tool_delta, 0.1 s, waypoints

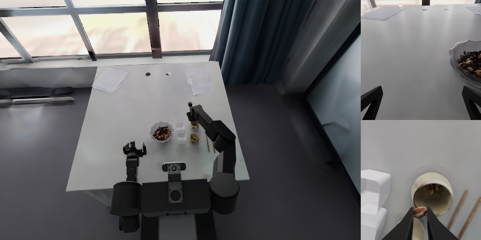R 96 1218 802, -7 99 12, 94 3 34, 17. L -299 1195 592, -6 34 94, 100 3 5, 99. Camera 1321, 0 83 55, 100 0 0

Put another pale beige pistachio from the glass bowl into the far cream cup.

R495516510496499501494 L500501500500500500499
